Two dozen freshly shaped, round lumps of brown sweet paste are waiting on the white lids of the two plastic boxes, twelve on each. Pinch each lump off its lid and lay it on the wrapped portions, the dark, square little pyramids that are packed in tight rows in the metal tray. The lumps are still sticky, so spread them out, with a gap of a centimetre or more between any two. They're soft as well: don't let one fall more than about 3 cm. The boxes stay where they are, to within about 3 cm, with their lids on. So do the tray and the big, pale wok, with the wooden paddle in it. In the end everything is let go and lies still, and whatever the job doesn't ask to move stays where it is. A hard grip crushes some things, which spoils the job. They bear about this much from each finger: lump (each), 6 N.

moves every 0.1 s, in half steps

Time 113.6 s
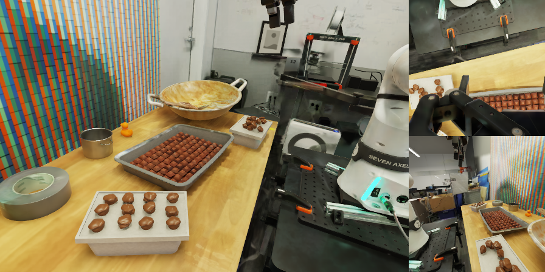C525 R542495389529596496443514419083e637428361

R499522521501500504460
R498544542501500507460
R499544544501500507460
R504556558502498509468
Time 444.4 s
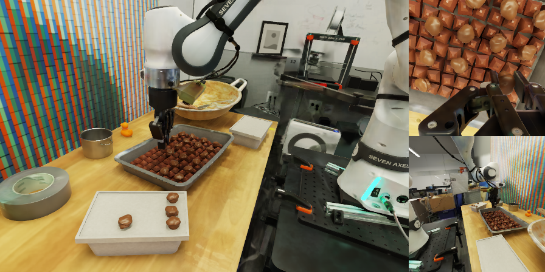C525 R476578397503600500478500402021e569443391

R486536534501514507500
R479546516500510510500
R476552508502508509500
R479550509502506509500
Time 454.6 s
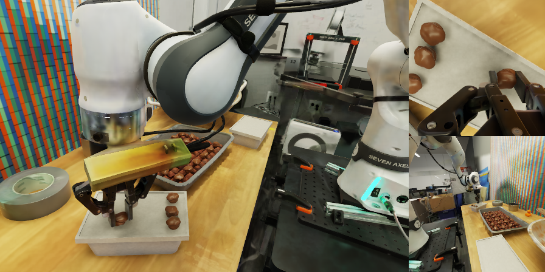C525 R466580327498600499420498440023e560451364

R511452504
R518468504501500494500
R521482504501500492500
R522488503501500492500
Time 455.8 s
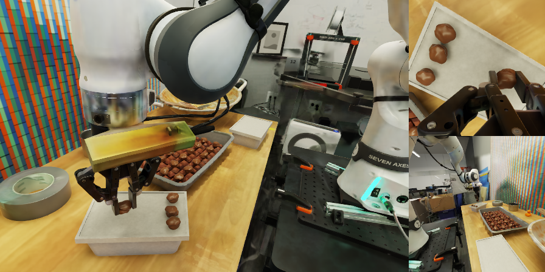C525 R468574327500600500419500441023e563448365

R496502498
R496502498
R496502498
R496502498
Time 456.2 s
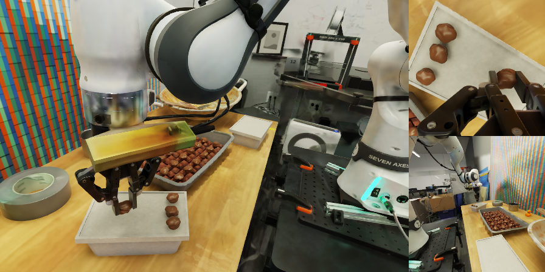C525 R468574327500600500420500440023e563448365

R496502498
R496502498
R496502498
R496502498
R496502498
R496502498
R496502498
R496502498
R496502528500504500500
R497504558500510500500
R495504559500510500500
R499504577501510502500
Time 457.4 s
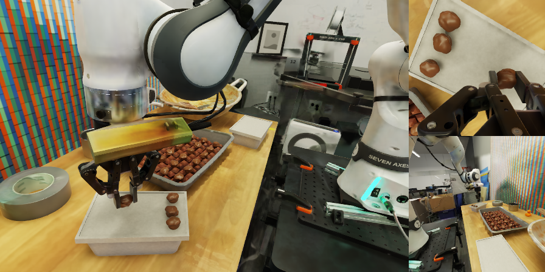C525 R467575333501600499418500443023e563448367

R502504584501510502500
R508502592501510502500
R510498601501510502500
R513494604501510502500
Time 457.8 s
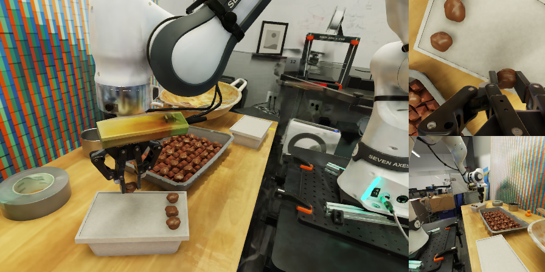C525 R466577346501600499415500448023e563447371

R514492603501510502500
R514492603501510502500
R514492600501510502500
R514492600501510502500
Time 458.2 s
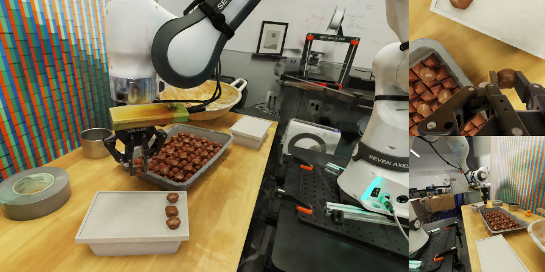C525 R466577361501600499412500453023e564446376

R513492599501510502500
R513494599501512502500
R513494599501512502500
R514504596501510502500
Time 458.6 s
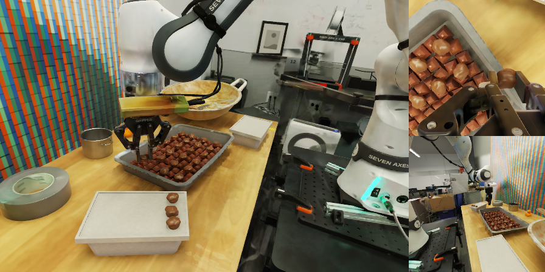C525 R466577376501600499409500458023e564446380

R512514594501510502500
R512522587501510502500
R510520558501508502500
R501534534
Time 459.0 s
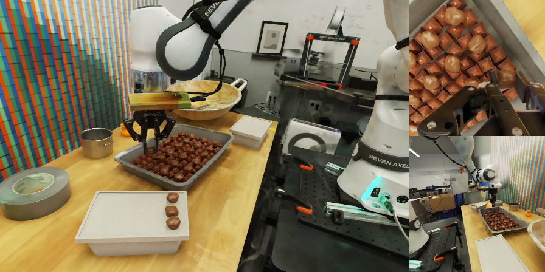C525 R467579389500600499407500463023e564446384

R495544516502500503500
R491550507
R489552509
R490538510
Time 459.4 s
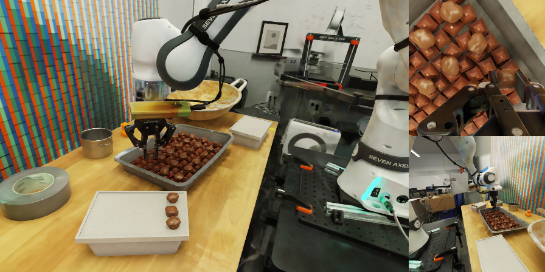C525 R467585390499600499407499463023e562448385

R490532510
R490524510
R489524509
R491524507
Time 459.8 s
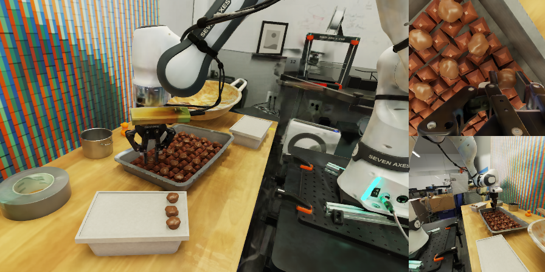C525 R467588390499600499407499463023e560450385

R496520505
R502514503503498498500
R502510503
R502506503
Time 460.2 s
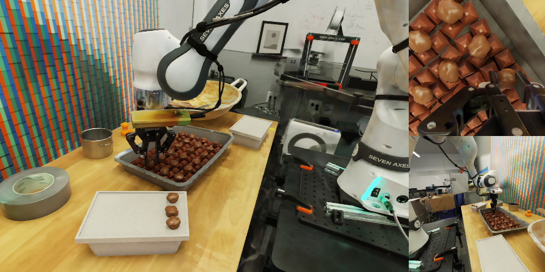C525 R468590390500600498407499463023e560451385

R501504504
R501504504
R501504504
R501504504
R501504504
R500504503
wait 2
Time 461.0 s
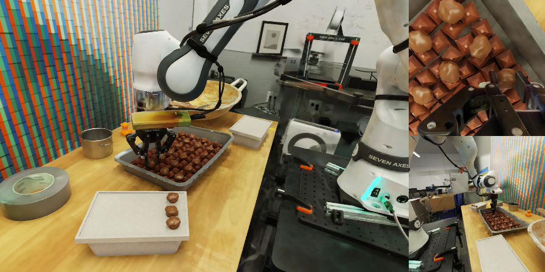C525 R468590390500600499407500463023e559451385

hold
hold
hold
hold
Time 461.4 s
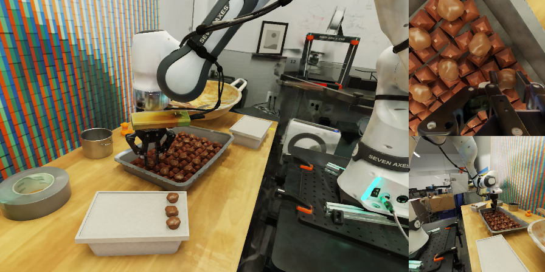C525 R467590390500600500408500462023e559451384

hold
hold
hold
R502500499500502500514
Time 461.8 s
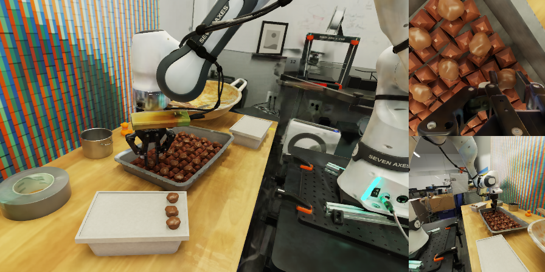C525 R467591390500600500408500462023e559451384

R502500499500502500514
R502500499500502500512
hold
hold
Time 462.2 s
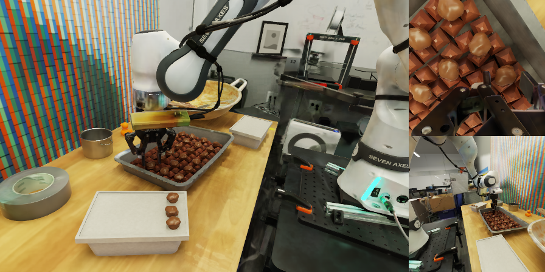C525 R467591390500600500407500462037e559451384

hold
hold
hold
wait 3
R502468499500504500500
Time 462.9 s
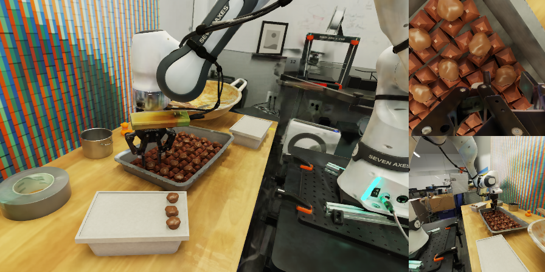C525 R467591390500600500407500463037e559451384

R502438499500510500500
R512408476500514500500
R523382452498516501500
R538400425498516501505
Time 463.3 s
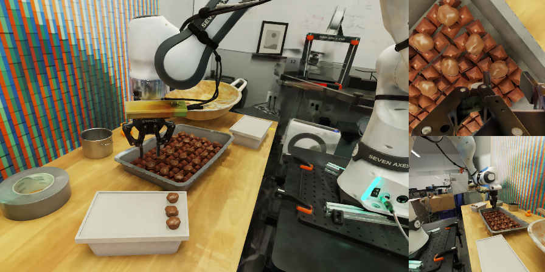C525 R467581388500600501405501469037e563447383

R553426408498514501505
R562456404497514500500
R566474406497514500500
R564482410497514500500
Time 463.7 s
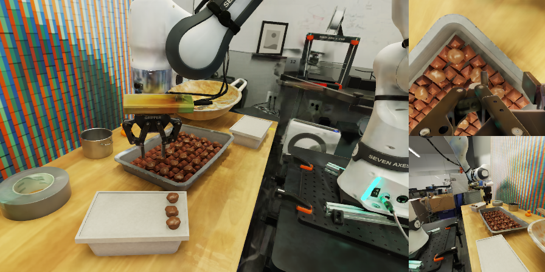C525 R473575374501600501403501475042e569442377

R558482415497512502500
R555480414497512502500
R552480414496512505500
R549482419496512505500
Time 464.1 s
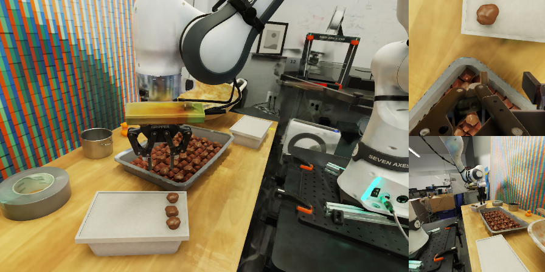C525 R480575361503600501402503480042e572439373

R537484441496510505500
R530490451498510507500
R522494460496508508500
R520498464496508508500
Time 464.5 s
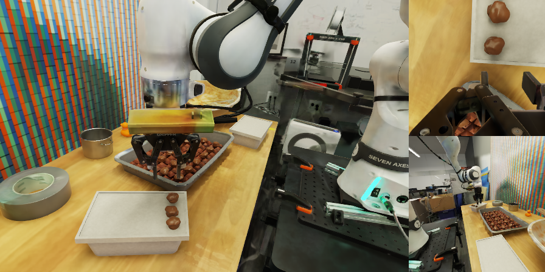C525 R484575353503600502401503484042e574438371

R517498467496506508500
R515498471498506507500
R513494475498504507500
R511494479498504507500
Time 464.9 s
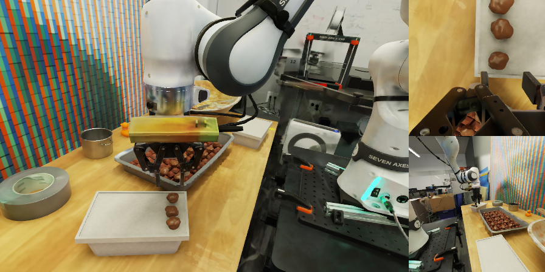C525 R486576349503600501401503487042e575438370

R510494480496502508500
R508494481496502508500
R509494483496502508500
R507492487498502507500
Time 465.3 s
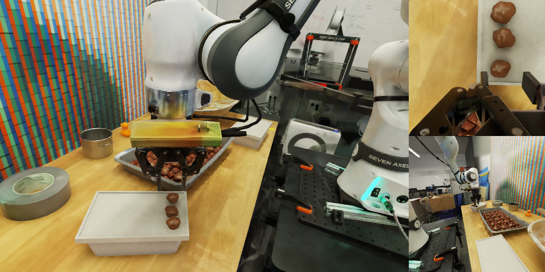C525 R487577346503600501401503487042e575438369

R504490492498502507500
R501488494498502507500
R500488497498500507500
R500488497498500507500
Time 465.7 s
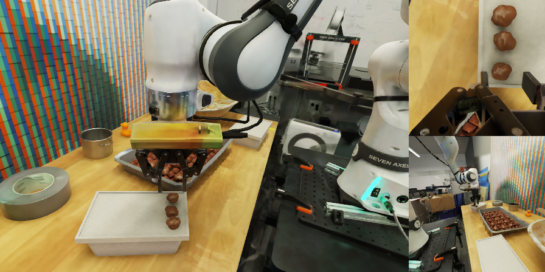C525 R488577346503600501401503488042e575438369

R500488497498500507500
R502490499498500507500
R504492499
R504494499
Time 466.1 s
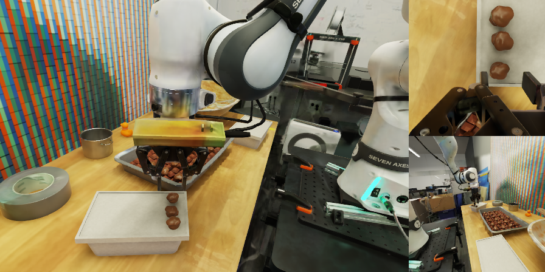C525 R487576346500600500401500488042e576437369

R504498499
R502500499
hold
R498502497
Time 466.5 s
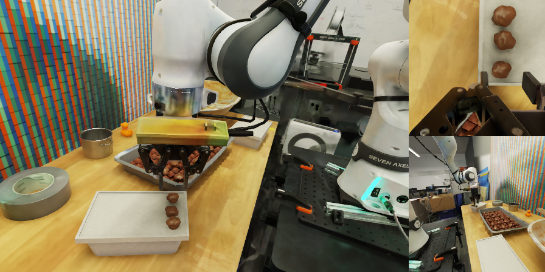C525 R488575346499600500401499488042e577436369

R496502498
R496502498
R496502498
R496502498
R496502498
R496502498
R496502498
R496502498
R496502498
R496502498
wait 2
R499504498
R500504500
hold
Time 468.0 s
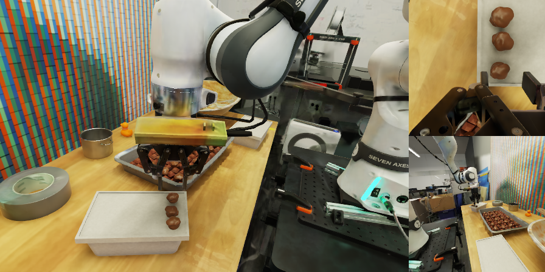C525 R488575345499600500401499488042e577436369

hold
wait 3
R496514501
R488532501500500503500
R487544500
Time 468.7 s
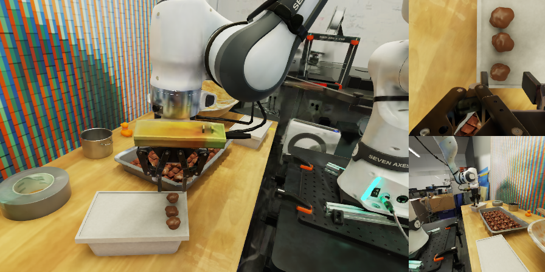C525 R487576345500600500401500488042e576437369

R488552501
R497540502500500500500
R504524505502500499500
R502508506502500499481
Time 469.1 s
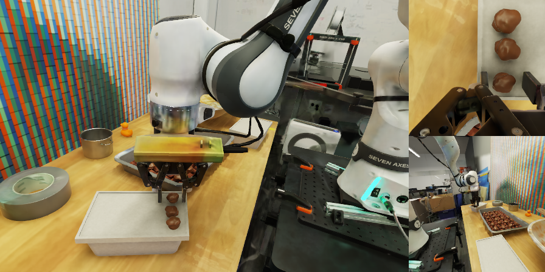C525 R488583345501600499401500488042e572440369

R499500506503500500481
R499496506501500502483
R499498506501500502492
R499498506
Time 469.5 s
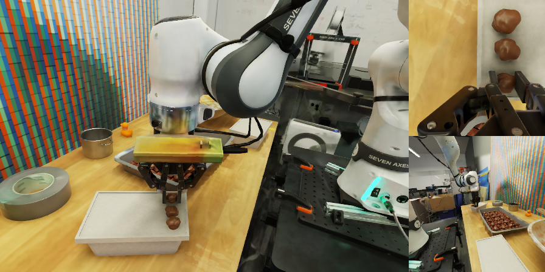C525 R488583345501600499401501489023e572440369

R499498506
R499498506
R499498506
R499498506
R499498506
R501498504
R501484504
R501472502
R503452500
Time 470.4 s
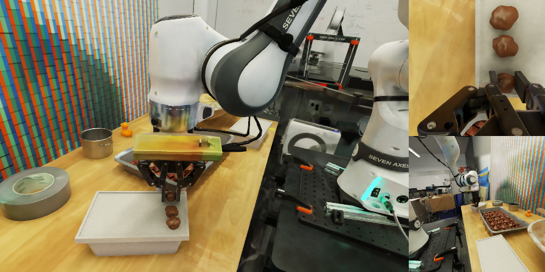C525 R487582345500600499401500489023e572439369

R506436501
R510446500
R516460501
R520478500501498494500
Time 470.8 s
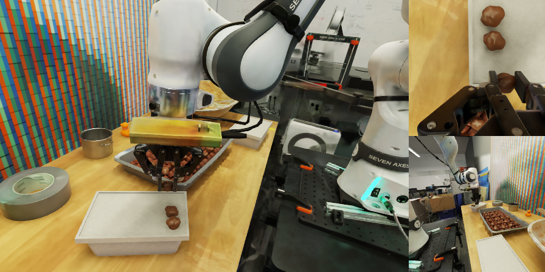C525 R485576345497600499401497489023e576437369

R522490498502498493500
R522494498502498493500
R519494498
R512492499
